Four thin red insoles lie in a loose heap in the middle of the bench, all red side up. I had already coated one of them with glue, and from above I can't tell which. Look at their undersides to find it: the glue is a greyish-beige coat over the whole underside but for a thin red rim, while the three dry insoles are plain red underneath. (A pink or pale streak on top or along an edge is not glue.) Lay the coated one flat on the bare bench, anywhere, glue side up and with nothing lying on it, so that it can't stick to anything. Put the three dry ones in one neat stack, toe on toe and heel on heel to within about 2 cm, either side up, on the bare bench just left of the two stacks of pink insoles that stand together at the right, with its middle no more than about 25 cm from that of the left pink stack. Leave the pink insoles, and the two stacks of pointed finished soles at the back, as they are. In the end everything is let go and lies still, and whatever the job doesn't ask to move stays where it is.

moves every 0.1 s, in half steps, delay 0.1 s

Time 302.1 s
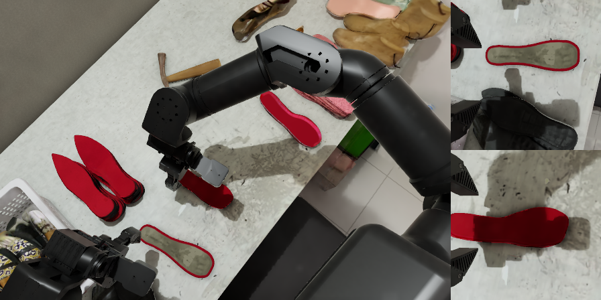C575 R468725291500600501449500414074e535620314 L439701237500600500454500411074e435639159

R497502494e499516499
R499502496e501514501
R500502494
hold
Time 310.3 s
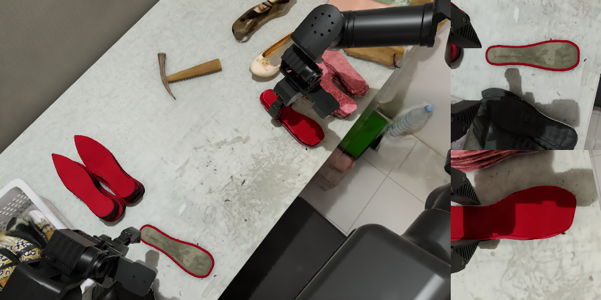C575 R540732342501600501422501437050e605624332 L439701237500600500454500411074e435639159

R497516500
R497514500
R499508499
hold
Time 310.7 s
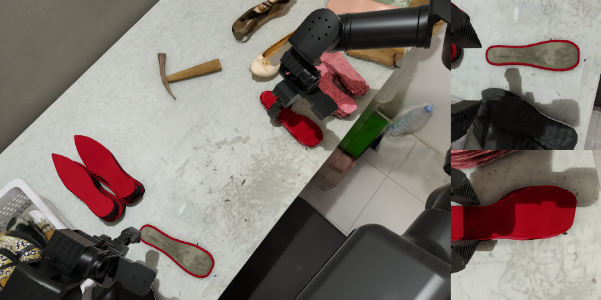C575 R540734342501600501422501437050e605625332 L439701237500600500454500411074e435639159

hold
hold
R497500500500500500521
R499500501500500500521
R500500500500500500517
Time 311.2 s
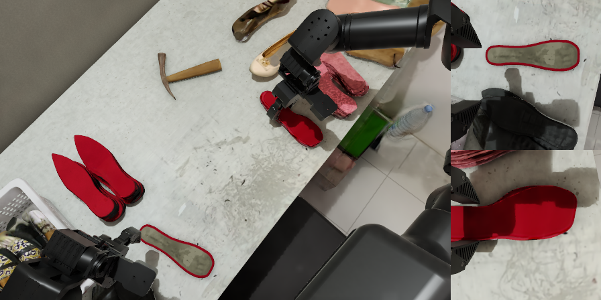C575 R540735342501600501422501437058e604625332 L439701237500600500454500411074e435639159

R500500500499500501507
hold
hold
hold
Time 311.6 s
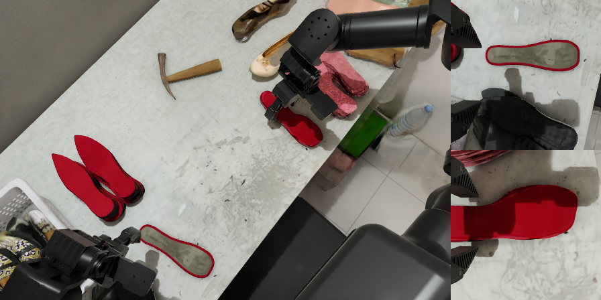C575 R540735342501600500422501437069e605625332 L439701237500600500454500411074e435639159

hold
R500472500
R500444500
R493410501
R493392504
R491402505
